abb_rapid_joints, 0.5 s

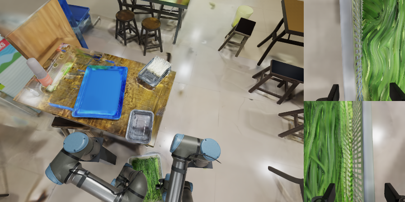R joints 80 -198 -104 17 84 161, -192 -170 126, 30 5 -95, 16 -99 0, 74. L joints -204 -195 -99 20 95 -124, -240 119 128, 12 2 -99, 16 -99 0, 74. Camera -162 -49 1755, 47 1 -88, 5 -100 1
T_ROB_R: MoveAbsJ [79.6,-197.7,-103.9,16.6,83.6,160.6], vmax, fine, tool0;
T_ROB_R: g_MoveTo 74.2;
T_ROB_L: MoveAbsJ [-204.5,-195.3,-98.8,20.1,94.5,-124.3], vmax, fine, tool0;
T_ROB_L: g_MoveTo 74.1;

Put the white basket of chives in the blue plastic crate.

T_ROB_R: MoveAbsJ [76.8,-200.7,-105.5,25.1,84.5,157.5], vmax, fine, tool0;
T_ROB_R: g_MoveTo 74.4;
T_ROB_L: MoveAbsJ [-203.2,-195.9,-99.5,19.9,96.4,-123.7], vmax, fine, tool0;
T_ROB_L: g_MoveTo 74.4;
